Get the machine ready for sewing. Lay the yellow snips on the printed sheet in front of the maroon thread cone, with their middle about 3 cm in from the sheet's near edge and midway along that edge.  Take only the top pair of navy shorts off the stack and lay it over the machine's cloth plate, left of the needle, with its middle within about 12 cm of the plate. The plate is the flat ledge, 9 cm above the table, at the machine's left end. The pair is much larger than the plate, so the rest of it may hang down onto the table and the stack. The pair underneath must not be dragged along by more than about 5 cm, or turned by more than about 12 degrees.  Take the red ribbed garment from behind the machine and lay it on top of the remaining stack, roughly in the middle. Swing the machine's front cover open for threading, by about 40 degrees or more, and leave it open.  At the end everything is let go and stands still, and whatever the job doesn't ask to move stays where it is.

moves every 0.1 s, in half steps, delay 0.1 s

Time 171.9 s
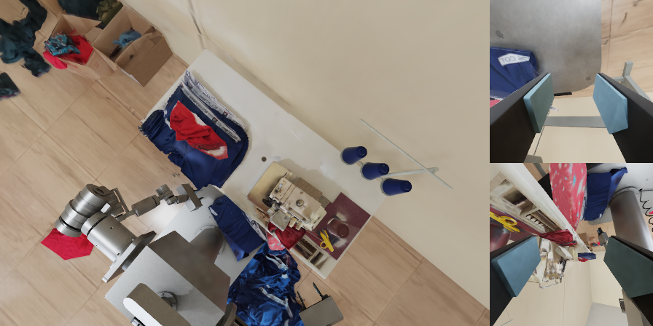C583 R570799146466567566411499455069e551750053 L435895246530595508444511582044e365787225

R483518491496500498500
R481520490
R481520492496500498500
R481522492
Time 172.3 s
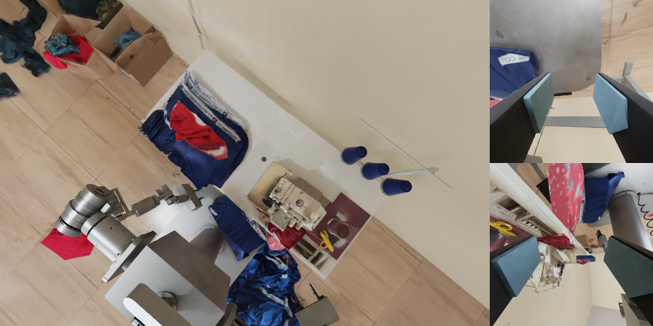C583 R567802144467569565410500455069e547750052 L435895246530595508444511582044e365787225

R481522490496498500500
R481520490
R485516493498500500500
R486518497496500498500
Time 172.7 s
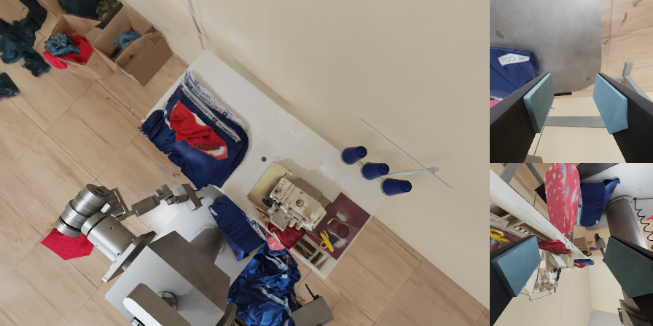C583 R563807143468570563411499455069e544751051 L435895246530595508444511582044e365787225

R486522497
R486524497498500500500
R486526499496502500500e492498497
R486526499e492498497
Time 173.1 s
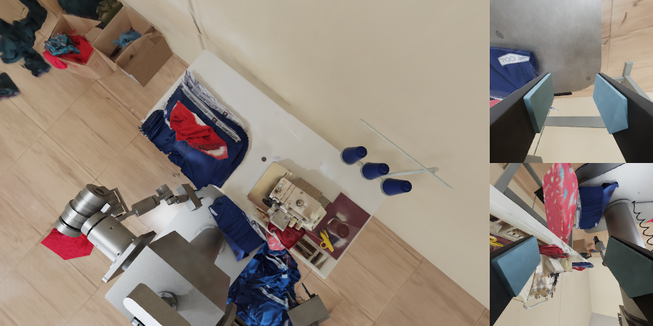C583 R560811142469572562411500455069e541752051 L435895246530595508444511582044e365787225

R484526497496498498500
R484524497
R486520499498500500500
R488520499496502500500
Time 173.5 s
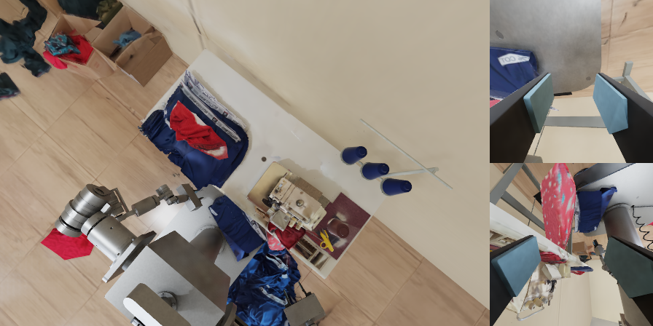C583 R557816142470574560411500455069e539752051 L435895246530595508444511582044e365787225

R488522499
R486526499496500500500
R486526499
R484524499498500498500
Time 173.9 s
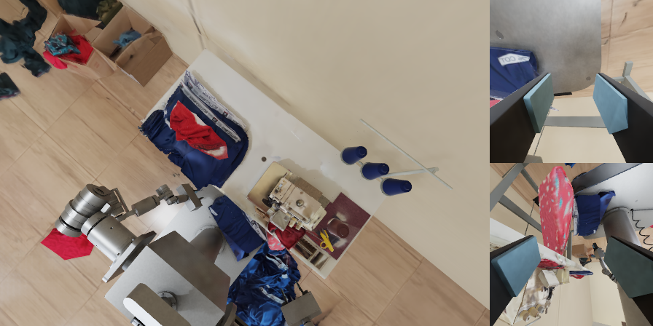C583 R555821142470576558411500455069e537754052 L435895246530595508444511582044e365787225

R486524497496500498500
R484526499
R488520499498500500500
R488520499496500498500
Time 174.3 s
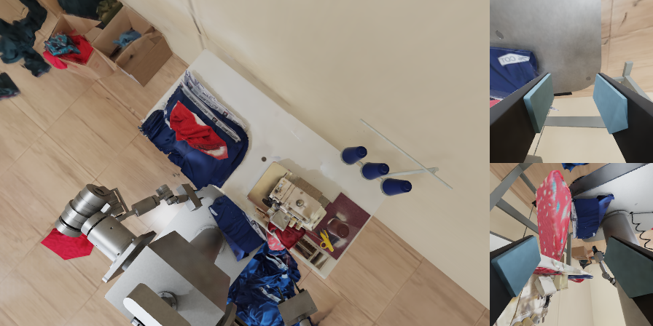C583 R552826141471577557411500455069e534756053 L435895246530595508444511582044e365787225

R488524499
R486524501498500500500
R486526499496500500500
R484526499
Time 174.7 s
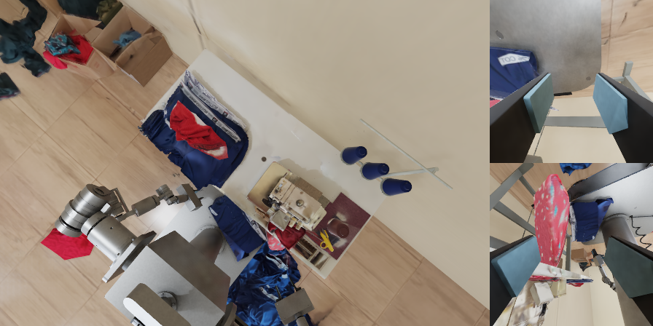C583 R549832141473579554411500455069e531758054 L435895246530595508444511582044e365787225

R484524501496500498500
R486524501
R488520501
R488522499496500500500
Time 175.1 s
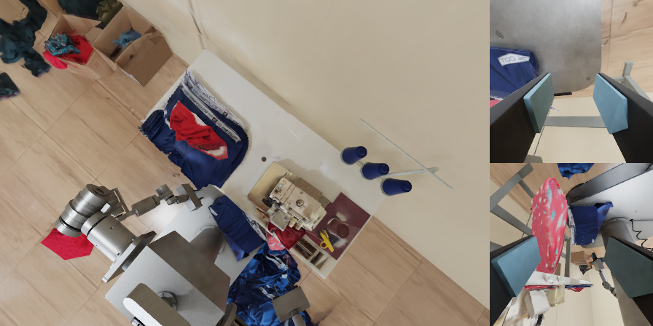C583 R547836141474580553410500455069e528759055 L435895246530595508444511582044e365787225

R488524501
R486524503498500498500
R486524501496500498500
R486524501
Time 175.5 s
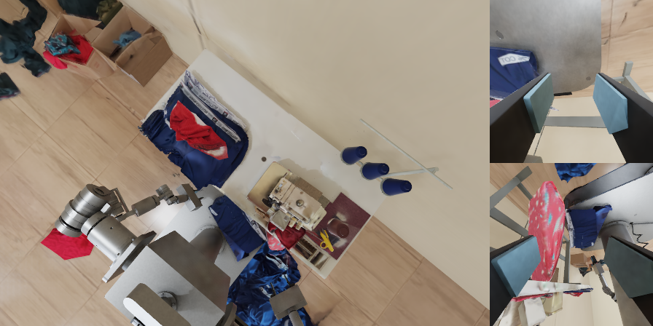C583 R545841141475582551411500455069e526761057 L435895246530595508444511582044e365787225

R486524503496500498500
R486526503
R488520503498498500500
R488520501496498498500
